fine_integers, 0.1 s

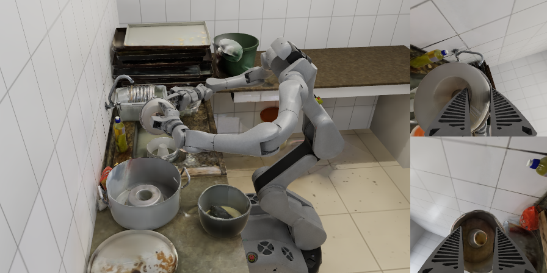R 564 -101 295, 66 73 17, 28 -3 -96, 69. L 577 25 357, 31 -94 -11, -26 -19 95, 45. Camera 517 1574 1254, -8 -82 -56, -100 10 0
56416,-10117,29482,-14049,3554,-7980,6941,57666,2483,35671,17027,39,4702,4530

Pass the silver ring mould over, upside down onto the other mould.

54809,-13314,28687,-14123,3572,-7933,6986,58235,4982,36188,18506,-898,5097,2035
